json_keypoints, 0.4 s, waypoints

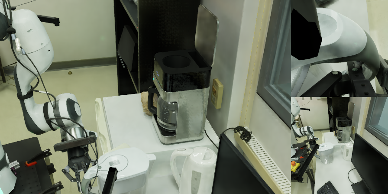R 291 -184 61, -4 -71 -70, -97 21 -16, 23. Camera 130 -1089 1005, 34 78 -53, 92 -40 0
{"arm": {"points": [295.8, -98.5, 145.1, 312.1, -188.1, 64.0, 270.9, -179.3, 57.2]}}

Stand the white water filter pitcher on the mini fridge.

{"arm": {"points": [332.4, -80.2, 275.9, 349.5, -169.2, 196.6, 329.5, -167.3, 192.8]}}
